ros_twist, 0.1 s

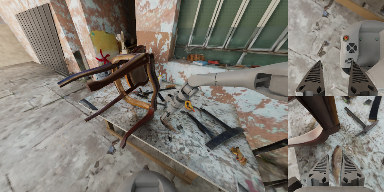R 560 -160 62, 17 26 -95, 57 -81 -12, 60. L -2 331 -242, 9 0 -100, 0 -100 0, 119. Base. Camera 53 25 653, 81 0 -58, -1 -100 0

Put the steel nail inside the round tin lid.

right_twist: {linear: {x: 0.003, y: -0.004, z: 0.052}, angular: {x: 0.39, y: -0.12, z: 0.59}}
right_gripper: {position: 0.057}
left_twist: {linear: {x: 0.000, y: 0.000, z: 0.000}, angular: {x: 0.00, y: 0.00, z: 0.00}}
left_gripper: {position: 0.119}
cmd_vel: {linear: {x: 0.000, y: 0.000}, angular: {z: 0.00}}
